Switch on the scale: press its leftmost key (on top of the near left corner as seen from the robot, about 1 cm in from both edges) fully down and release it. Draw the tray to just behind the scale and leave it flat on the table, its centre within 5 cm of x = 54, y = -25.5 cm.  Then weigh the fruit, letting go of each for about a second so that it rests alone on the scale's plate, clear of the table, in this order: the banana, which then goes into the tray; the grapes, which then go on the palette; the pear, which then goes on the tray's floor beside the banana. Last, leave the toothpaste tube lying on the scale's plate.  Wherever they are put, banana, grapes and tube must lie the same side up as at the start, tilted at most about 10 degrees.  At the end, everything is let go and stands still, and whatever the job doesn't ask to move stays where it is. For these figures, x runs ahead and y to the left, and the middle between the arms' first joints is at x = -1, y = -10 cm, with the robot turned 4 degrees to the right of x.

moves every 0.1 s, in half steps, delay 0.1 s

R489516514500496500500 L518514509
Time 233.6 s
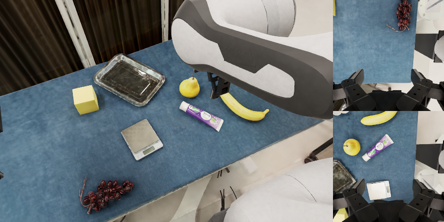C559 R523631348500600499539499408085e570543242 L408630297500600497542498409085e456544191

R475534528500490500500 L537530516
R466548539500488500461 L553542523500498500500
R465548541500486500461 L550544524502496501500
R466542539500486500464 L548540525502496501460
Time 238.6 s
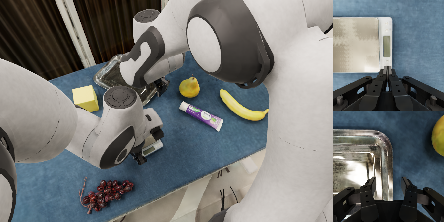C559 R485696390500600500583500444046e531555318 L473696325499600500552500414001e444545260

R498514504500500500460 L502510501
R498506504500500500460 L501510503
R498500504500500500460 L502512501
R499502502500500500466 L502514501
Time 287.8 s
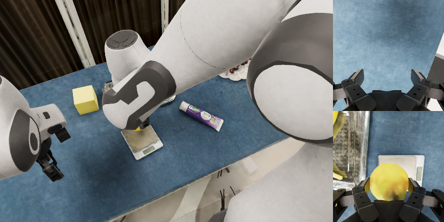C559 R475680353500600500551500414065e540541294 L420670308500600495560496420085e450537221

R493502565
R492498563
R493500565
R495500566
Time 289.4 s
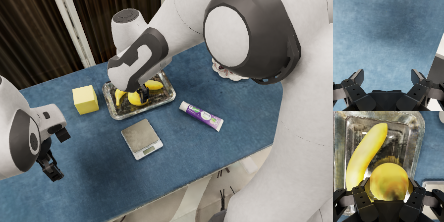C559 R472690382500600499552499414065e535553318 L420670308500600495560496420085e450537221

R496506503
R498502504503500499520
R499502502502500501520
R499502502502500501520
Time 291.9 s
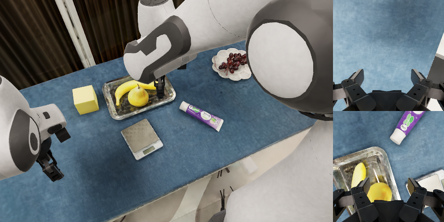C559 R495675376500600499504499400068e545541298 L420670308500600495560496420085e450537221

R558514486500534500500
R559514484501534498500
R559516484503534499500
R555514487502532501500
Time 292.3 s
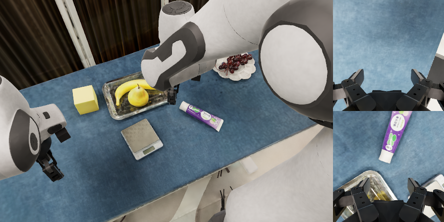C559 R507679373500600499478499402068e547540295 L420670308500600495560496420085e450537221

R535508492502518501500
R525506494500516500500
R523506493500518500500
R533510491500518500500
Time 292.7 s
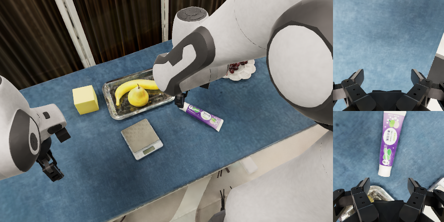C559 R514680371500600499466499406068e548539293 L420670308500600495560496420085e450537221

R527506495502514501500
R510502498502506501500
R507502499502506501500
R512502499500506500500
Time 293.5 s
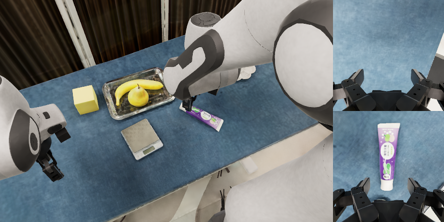C559 R521682369500600499453499412068e550539292 L420670308500600495560496420085e450537221

R509502500
hold
R496498503
hold
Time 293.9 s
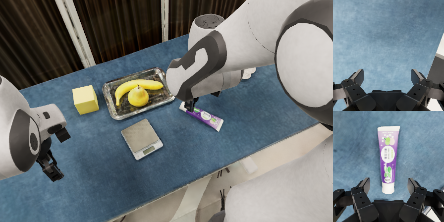C559 R522682369500600500452500412068e550539292 L420670308500600495560496420085e450537221

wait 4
R512522494
R526542488
R528564487
R520564494
R507552499
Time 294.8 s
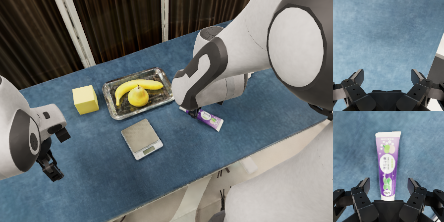C559 R526691367499600500452499413068e550540298 L420670308500600495560496420085e450537221

R502540501
R501520503501500498460
R499508502501500498460
R501500503501500498460
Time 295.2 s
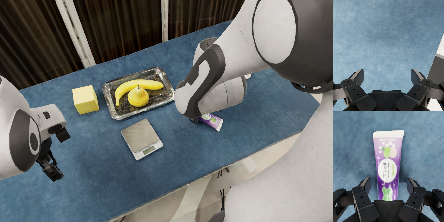C559 R527698367500600500452500413056e549543305 L420670308500600495560496420085e450537221

R502500501500500500460
R502500501500500500460
R501500498500500500462
R499474497500500500463
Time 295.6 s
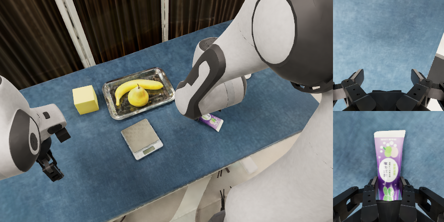C559 R527698367500600500451500413037e549543303 L420670308500600495560496420085e450537221

R495448496500500500463
R489430495500500500463
R485434490
R490470493
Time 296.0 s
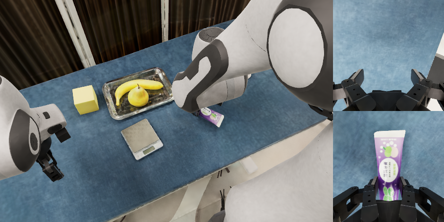C559 R526688366500600500451500413037e550540296 L420670308500600495560496420085e450537221

R497492496
R503504499
hold
hold
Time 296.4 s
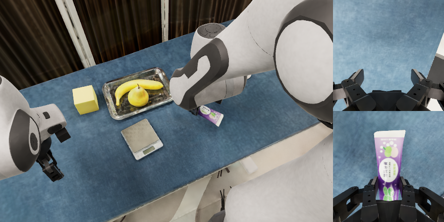C559 R525686365500600500451500413037e550538291 L420670308500600495560496420085e450537221

hold
R490478497500492500490
R479458492500484500490
R456462481498478499490
R442484472498474499490
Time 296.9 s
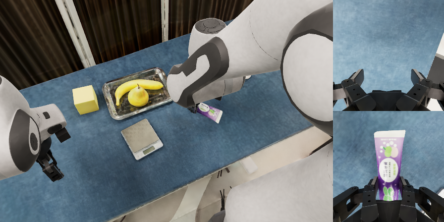C559 R521679364500600500461501408037e550538287 L420670308500600495560496420085e450537221

R438508472497470501490
R440508478499470502490
R442506478500472500490
R437506474500472500490
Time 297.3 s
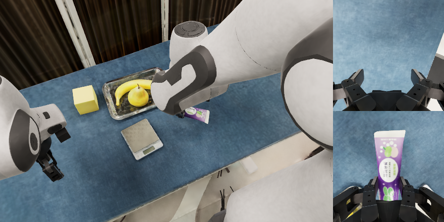C559 R508681359500600499482500402037e548538286 L420670308500600495560496420085e450537221

R439508475500472500490
R440506478500472500490
R440506478500470500490
R438506477500470500490
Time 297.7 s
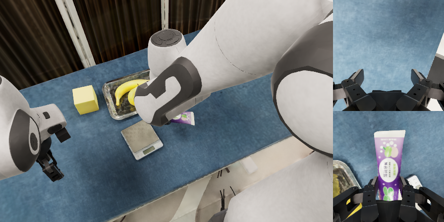C559 R495682353500600500505500400037e545538287 L420670308500600495560496420085e450537221

R440506478500472500490
R440506478500472500490
R440512478500470500490
R446514478500472500490
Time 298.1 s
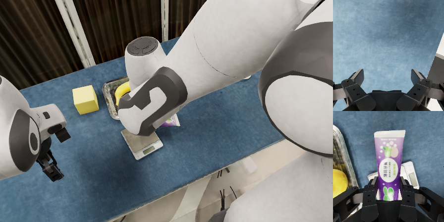C559 R484683348500600500524500403037e542539289 L420670308500600495560496420085e450537221

R468512489500484500490
R482520496500492500490
R487526498501492498490
R485532495500492500490
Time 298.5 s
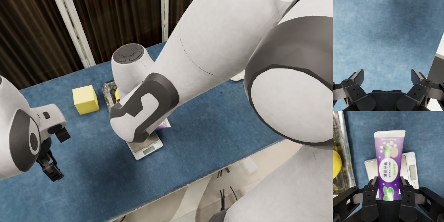C559 R477687345500600499536499407037e539541293 L420670308500600495560496420085e450537221

R487524498502494501490
R496512500
R498512499
R496514498
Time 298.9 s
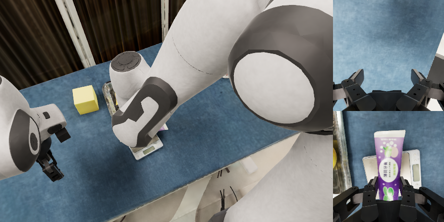C559 R476690345500600500539500408037e537543298 L420670308500600495560496420085e450537221

R497518501
R497518501
R497512501
R497508501500500500531
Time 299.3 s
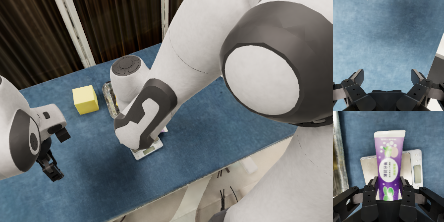C559 R475693345500600500539500408037e535544300 L420670308500600495560496420085e450537221

R499504502500500500531
R500504500500500500531
R500502500500500500524
R498502499500498500516
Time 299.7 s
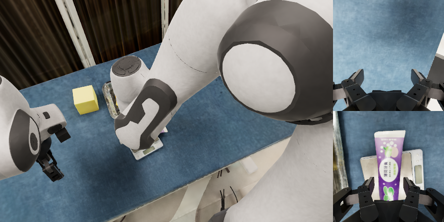C559 R475694345500600500539500408057e535544300 L420670308500600495560496420085e450537221

R498502499500498500507
hold
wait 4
R502478501
R502454501
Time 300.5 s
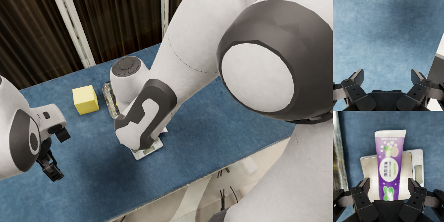C559 R475693345500600500539500408068e536543298 L420670308500600495560496420085e450537221

R510420503499500497517
R517408502498500499517
R522410504498500499514
R523420507500500500505
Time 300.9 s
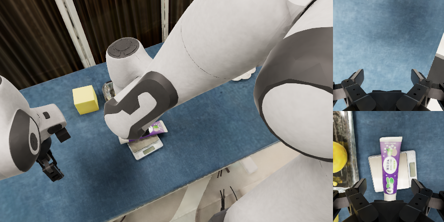C559 R477678346500600500539500408082e541539287 L420670308500600495560496420085e450537221

R522438506
R519446507
R513474502
R504492500
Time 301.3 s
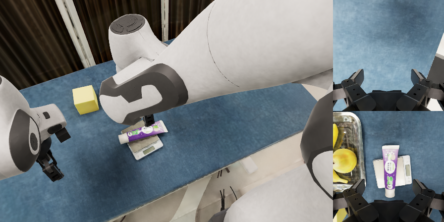C559 R481665348501600501539501408085e547537276 L420670308500600495560496420085e450537221

R500504496
hold
hold
hold
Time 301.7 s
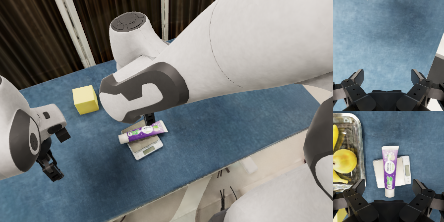C559 R481665348501600500539500408085e547537276 L420670308500600495560496420085e450537221

hold
hold
hold
hold
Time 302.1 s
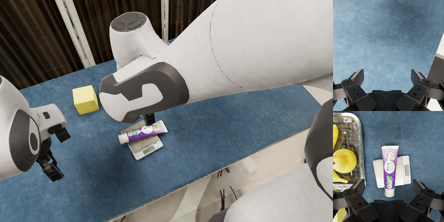C559 R481665348500600500539500408085e547537275 L420670308500600495560496420085e450537221

hold
hold
hold
hold
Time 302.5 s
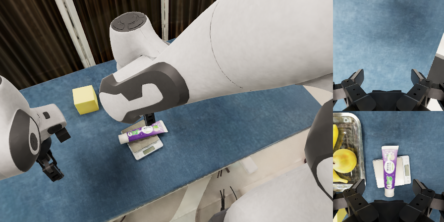C559 R481665348500600500539500408085e547537275 L420670308500600495560496420085e450537221

hold
hold
hold
hold
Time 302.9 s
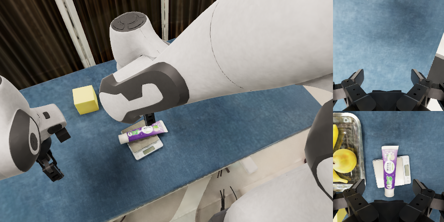C559 R481665348500600500539500408085e547537275 L420670308500600495560496420085e450537221

done
